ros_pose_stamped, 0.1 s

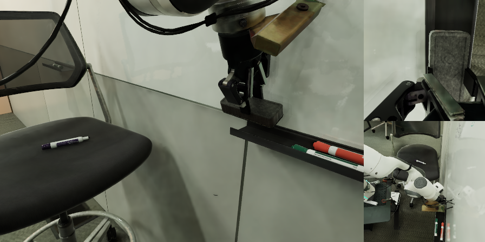R 636 -211 182, 40 -8 -91, -89 19 -41, 45. Camera 155 -373 336, 76 54 -37, 58 -82 -1
pose: {position: {x: 0.6364, y: -0.2113, z: 0.1822}, orientation: {x: -0.616, y: 0.760, z: -0.160, w: 0.133}}
gripper: {position: 0.0455}

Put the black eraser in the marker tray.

pose: {position: {x: 0.6378, y: -0.2123, z: 0.1776}, orientation: {x: -0.616, y: 0.760, z: -0.160, w: 0.131}}
gripper: {position: 0.0052}
